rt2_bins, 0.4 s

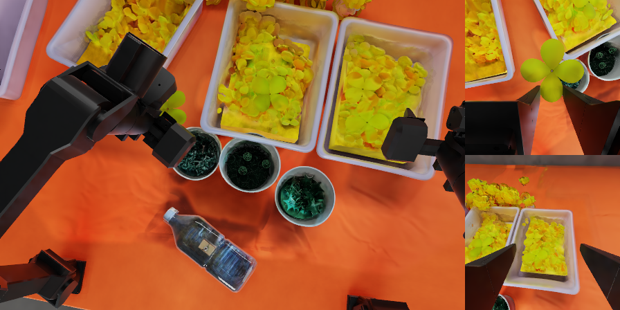R 347 -305 287, 76 1 -65, 1 -100 -1, 85. L 312 139 205, 24 -15 -96, -54 -84 0, 27. Camera 156 -6 842, 17 1 -99, 12 -99 1

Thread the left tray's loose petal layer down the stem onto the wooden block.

0 128 128 128 128 128 128 3 23 123 149 126 129 30 182
